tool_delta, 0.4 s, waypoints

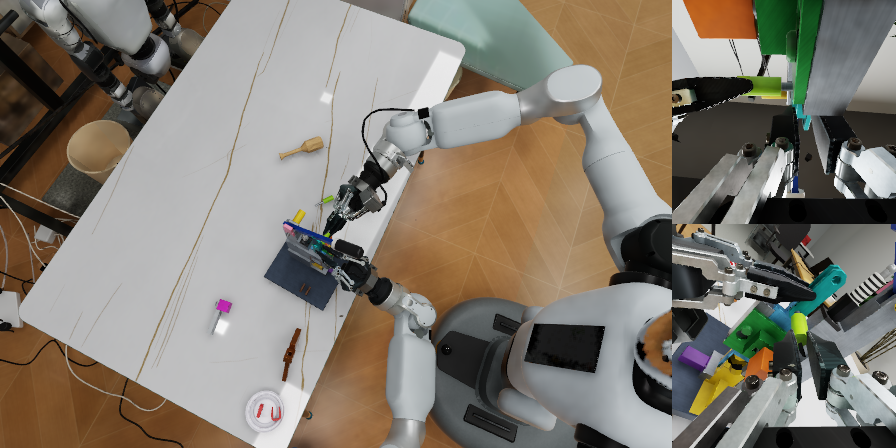R -19 941 287, -62 18 -76, -63 -69 35, 12. L -33 922 243, -75 -50 43, -49 -1 -87, 17. Camera 1100, 0 95 31, 100 0 0

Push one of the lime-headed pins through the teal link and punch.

R501499505500500500488 L500500500500500500483
